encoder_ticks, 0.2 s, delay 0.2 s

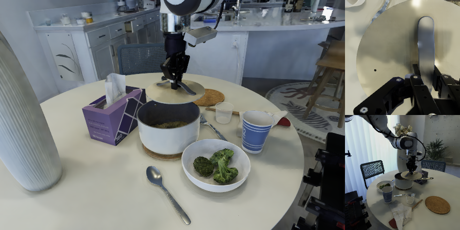R joints -1 27 -1 -101 1 129 -3, 659 -18 178, 1 0 -100, 0 100 0, 21. Camera 302 503 435, 50 -70 -51, -82 -57 -3
2041,2352,2035,894,2055,3514,2012,21

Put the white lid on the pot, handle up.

2096,2314,2044,838,2037,3530,2099,0
